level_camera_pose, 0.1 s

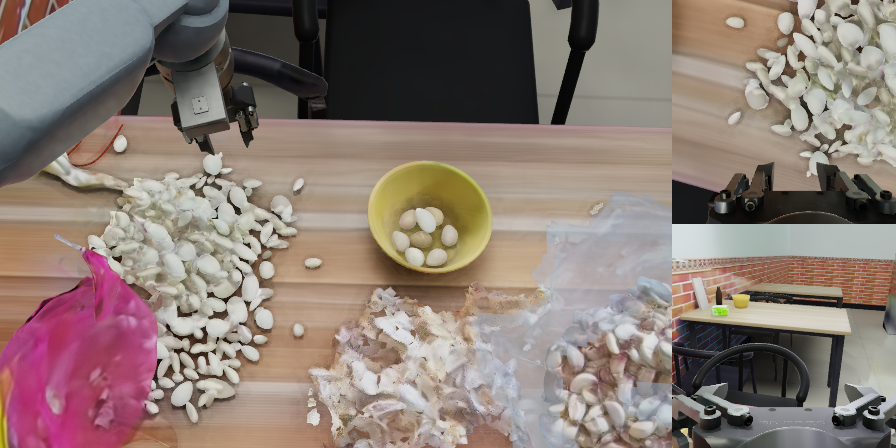R 412 636 265, -15 24 96, 99 -2 16, 103. L -131 859 562, 5 99 15, -97 8 -22, 40. Camera 945, 0 88 47, 100 0 0
R603659316485524596599498516103 L467715390505599515403508478040

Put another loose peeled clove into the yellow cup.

L460720394504599515403507478040
